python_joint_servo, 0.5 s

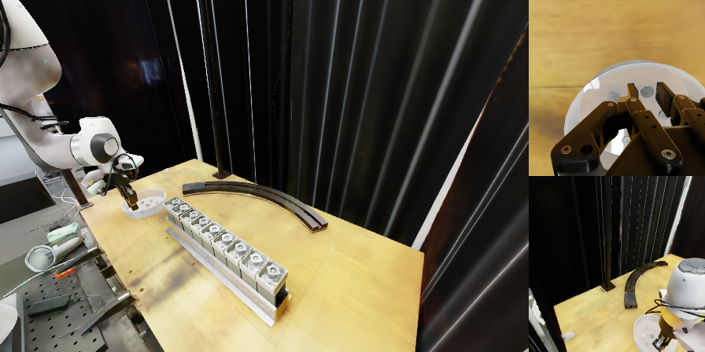R joints 26 25 9 -141 -21 164 52, 360 298 35, 0 0 -100, -5 100 0, 27. Camera 250 -518 501, 65 58 -48, 66 -75 -2
arm.servo_j([0.460, 0.438, 0.165, -2.454, -0.360, 2.870, 0.912])
arm.gripper.move(0.027)

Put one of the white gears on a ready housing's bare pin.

arm.servo_j([0.467, 0.484, 0.160, -2.416, -0.365, 2.872, 0.916])
